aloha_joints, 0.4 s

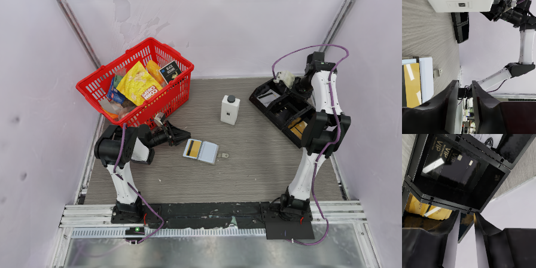R joints -12 120 118 -68 -10 -76, 464 -409 162, 36 10 -93, 86 -42 29, 21. L joints -8 112 28 78 55 -83, 319 96 107, 44 -90 -6, 0 -6 100, 20. Camera -171 10 952, 50 2 -86, -1 -100 -3
[-0.144, 1.957, 0.494, 1.357, 0.963, -1.448, 0.23, -0.208, 2.101, 2.064, -1.194, -0.172, -1.331, 0.24]

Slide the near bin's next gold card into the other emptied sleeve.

[-0.144, 1.957, 0.494, 1.357, 0.963, -1.448, 0.23, -0.352, 2.033, 1.936, -1.283, -0.215, -1.119, 0.30]
